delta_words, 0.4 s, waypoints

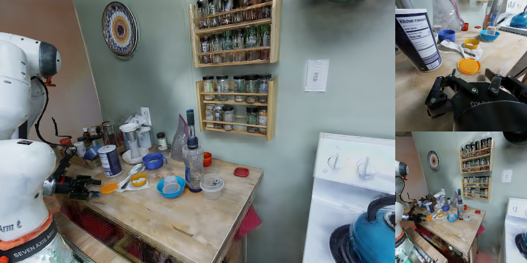R -474 504 731, 85 43 31, 34 0 -94, 88. Camera 519, -3 35 94, 100 9 0

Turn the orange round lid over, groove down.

R right 9 down 5 away 3 tipaway 0
